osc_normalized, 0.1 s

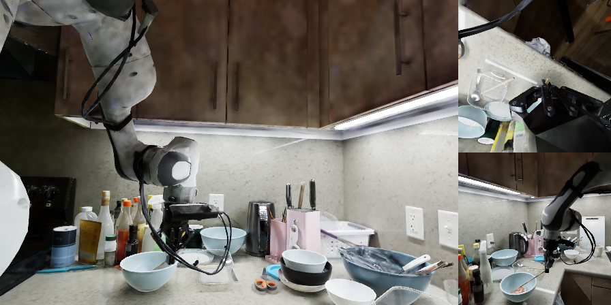R 559 108 128, 6 13 -99, -85 53 2, 6. Camera -42 -297 379, 93 36 8, 36 -93 2

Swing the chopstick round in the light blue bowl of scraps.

[-0.060, 0.066, 0.003, 0.003, 0.003, -0.147, 1.00]
